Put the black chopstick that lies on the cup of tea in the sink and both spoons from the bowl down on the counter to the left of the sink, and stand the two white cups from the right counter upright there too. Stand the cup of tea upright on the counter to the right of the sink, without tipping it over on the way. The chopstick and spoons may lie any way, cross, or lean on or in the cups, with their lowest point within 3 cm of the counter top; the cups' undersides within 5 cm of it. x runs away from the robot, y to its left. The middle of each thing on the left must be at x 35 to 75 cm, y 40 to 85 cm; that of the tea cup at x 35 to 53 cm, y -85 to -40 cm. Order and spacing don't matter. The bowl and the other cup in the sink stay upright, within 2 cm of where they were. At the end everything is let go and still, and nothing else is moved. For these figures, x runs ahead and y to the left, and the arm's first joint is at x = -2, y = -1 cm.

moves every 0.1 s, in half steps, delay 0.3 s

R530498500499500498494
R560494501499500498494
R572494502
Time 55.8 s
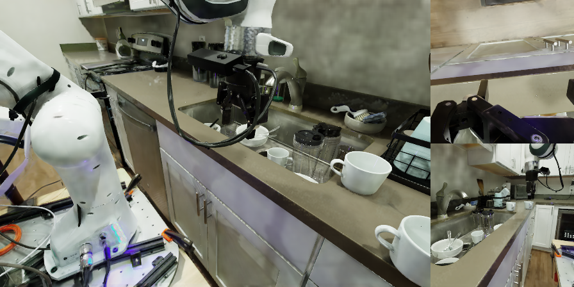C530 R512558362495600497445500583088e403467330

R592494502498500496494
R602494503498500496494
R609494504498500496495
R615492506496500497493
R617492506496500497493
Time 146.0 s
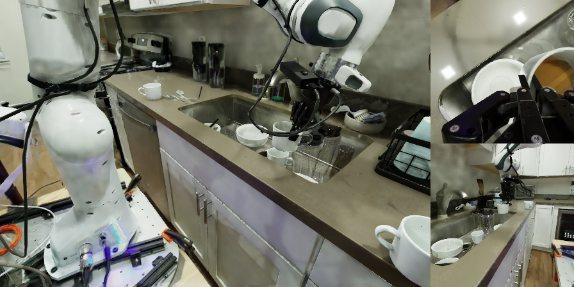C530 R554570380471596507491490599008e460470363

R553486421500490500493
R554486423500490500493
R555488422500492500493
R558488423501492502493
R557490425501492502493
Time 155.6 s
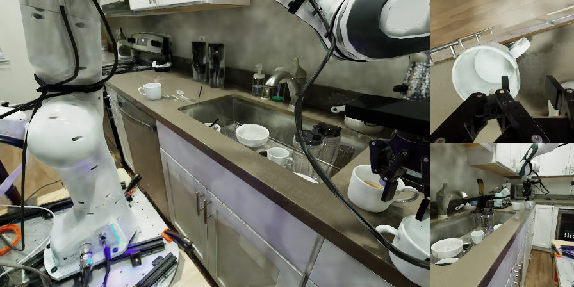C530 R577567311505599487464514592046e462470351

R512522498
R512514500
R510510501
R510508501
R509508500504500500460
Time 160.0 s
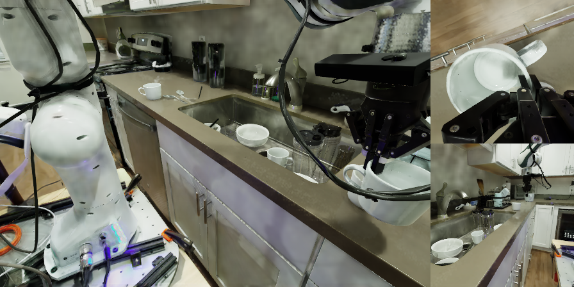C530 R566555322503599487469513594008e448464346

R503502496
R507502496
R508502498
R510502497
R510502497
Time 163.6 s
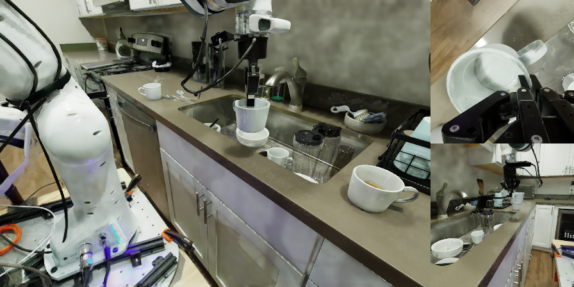C530 R523551394502599487506513599008e421462340

R419498569499516507493
R421498568499516507493
R422498570498516508493
R423500572498516508493
R426500573499516510493
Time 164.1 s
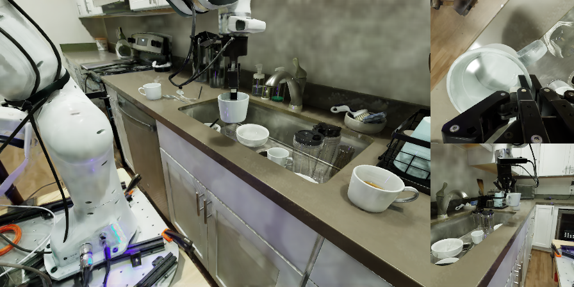C530 R513551409502599488514512598008e420462342

R429500575497516511493
R433500578497514511493
R435500577496514509493
R433500578496516509493
R431500579496516509493
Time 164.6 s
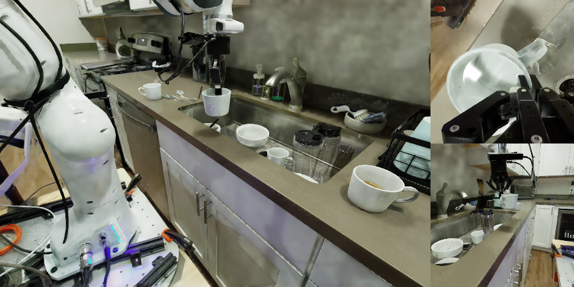C530 R501552424501599489522510597008e420462344

R431500579497516511493
R434500579497516511493
R434500579497516511493
R434500579495514512493
R432502580494514510493
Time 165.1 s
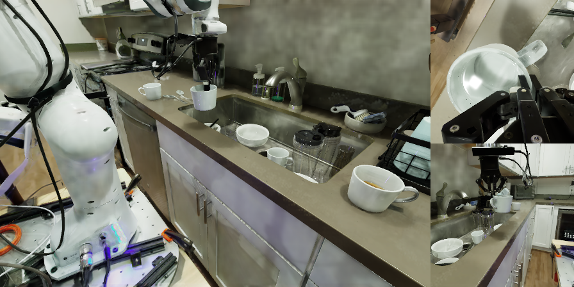C530 R491552439501599490530510595008e423461349

R432502580494516510493
R431502579495516512493
R430502577495516512493
R432502576495516512493
R432502576495514512493
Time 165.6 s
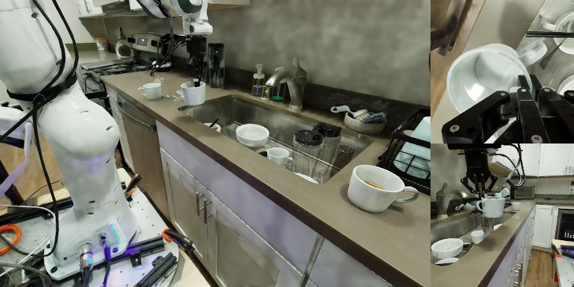C530 R481553455500600490538509592008e427462357

R433502578495514512493
R433502578494514510493
R433502578492516511493
R435504577492516511493
R437504576491514509493
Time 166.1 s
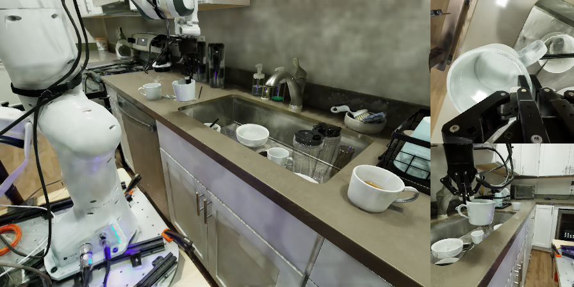C530 R471554470499600492545508589008e431463365

R440504574490514508493
R442504573492514507493
R440506574492514507493
R442506573492514507493
R442508573490512508493
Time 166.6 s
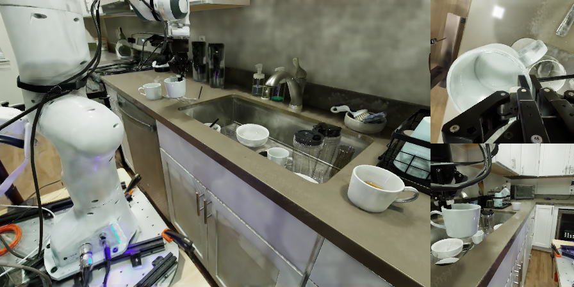C530 R460556486496600493553508584008e436466375

R442512573490512508493
R442514573490510508493
R443524570490508508493
R445532566490508508493
R450534559492506507493
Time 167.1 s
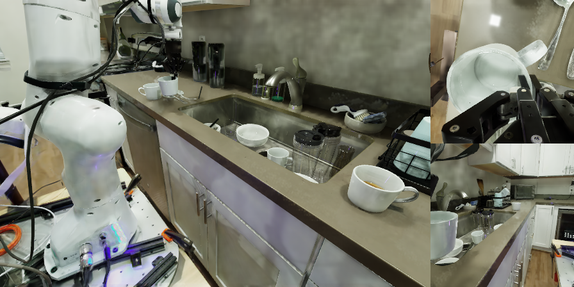C530 R449558501495600493559508580008e439472387

R461540542492506507493
R473540526492504507493
R484528513492504507493
R493524504494502506493
R497522499496502505493
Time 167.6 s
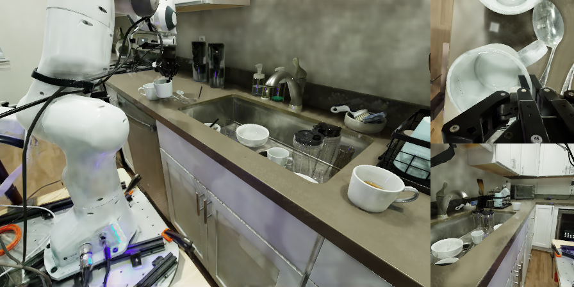C530 R440565513494600493562509578008e440480398

R497520495496502505493
R497516495
R497516495
R497516495
R496518493
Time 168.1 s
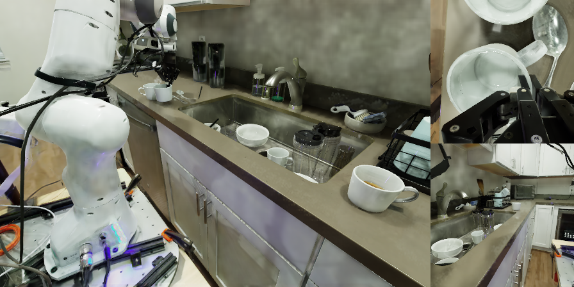C530 R440571514494599491562511578008e441483402

R498520492
R497520490
R496516489
R496510489
R495506487
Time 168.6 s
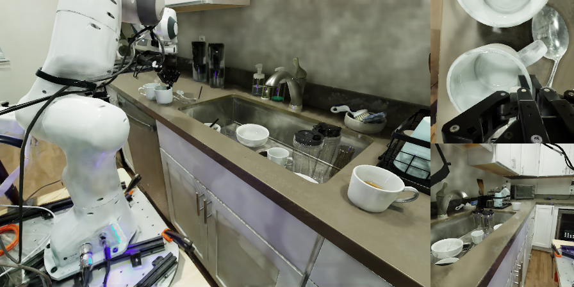C530 R440574515493599491562511577008e441484403

R495506487
R497506486
R497506486
R497506486
R495506487
R495506487
R495506487
R496504489
R498504492
R499504494
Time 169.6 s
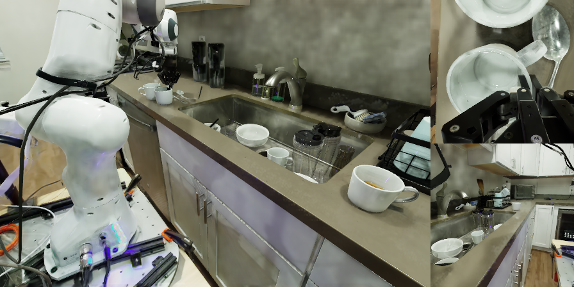C530 R440575515493599491563512577008e442484403

R500504496
R500504496
R501504497
hold
hold
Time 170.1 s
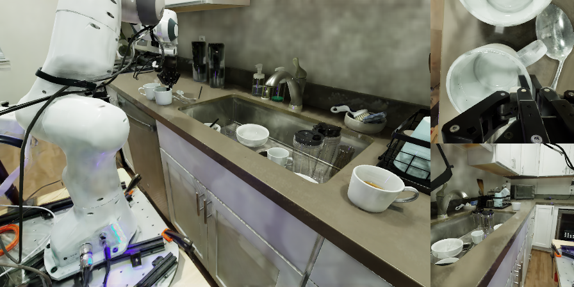C530 R439575514492599490563513577008e442484403

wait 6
R500502500500498500533
R500502500500498500533
R500502500500498500531
R502492508502498499521
R503486514504500500512
R503484514
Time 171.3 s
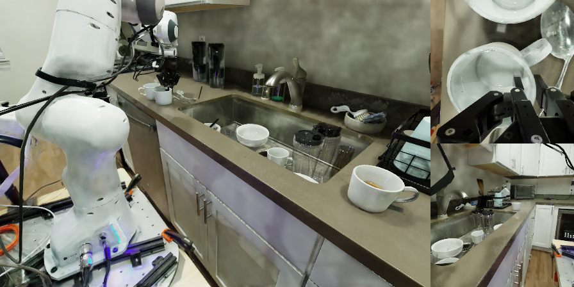C530 R439577512492599488563514576024e442484402

R502486512
R501488511
R499492507
R499498503
hold
